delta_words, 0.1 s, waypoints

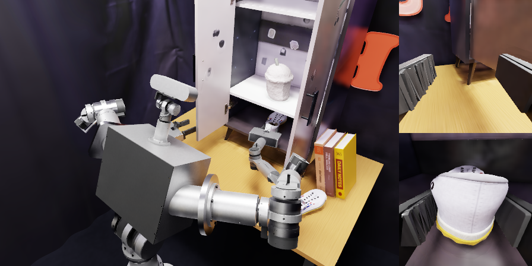R 377 862 1299, 45 18 88, 89 -1 -45, 62. L -48 867 1338, 87 -8 49, 49 0 -87, 72. Base. Camera 1033, 0 56 83, 100 0 0

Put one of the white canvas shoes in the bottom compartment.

R right 4 down 10 away 7 tipnear 1 tipleft 1 close 39 L right 0 tipaway 0 open 1 B500500500
